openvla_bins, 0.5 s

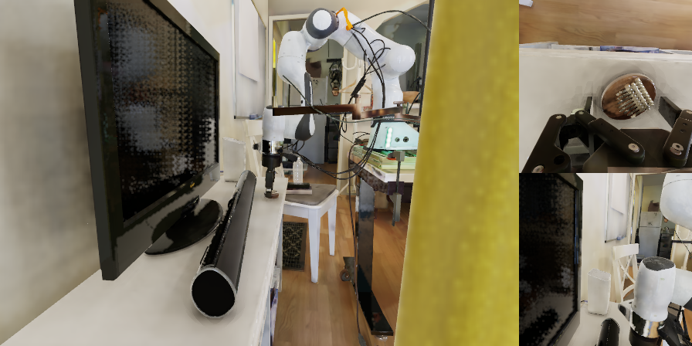R 39 85 1094, -5 98 20, -10 20 -98, 87. Camera 319, 0 -98 -21

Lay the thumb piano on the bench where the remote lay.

128 116 126 128 128 128 254
